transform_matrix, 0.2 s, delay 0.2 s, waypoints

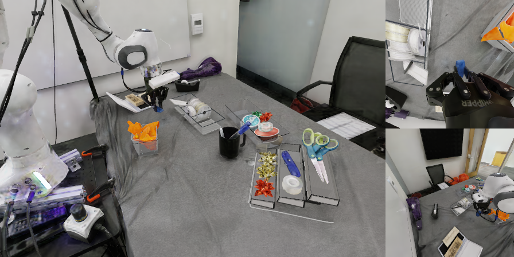R 480 185 102, 1 0 -100, -97 -24 -2, 23. Camera 246 -732 618, 33 75 -57, 89 -44 -7
matrix: 0.240 -0.971 0.015 0.480 -0.971 -0.240 0.005 0.185 -0.001 -0.015 -1.000 0.102; gripper: 0.023

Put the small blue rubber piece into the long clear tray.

matrix: 0.204 -0.979 0.004 0.561 -0.979 -0.204 0.001 0.123 -0.001 -0.004 -1.000 0.132; gripper: 0.000
